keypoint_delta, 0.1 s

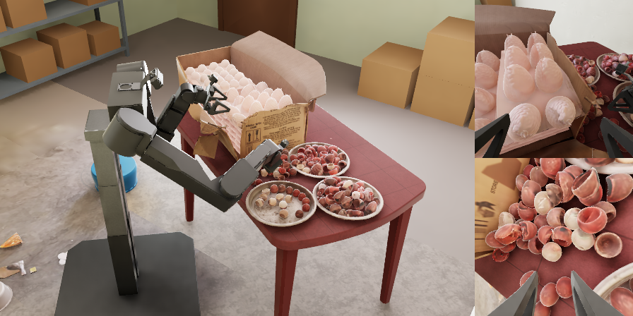R 119 1147 1612, -2 85 53, 69 40 -60, 36. L -48 953 1791, 92 37 13, 14 1 -99, 99. Camera 1217, 0 56 83, 100 0 0

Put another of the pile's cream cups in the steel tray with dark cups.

R502505503503501499496499504
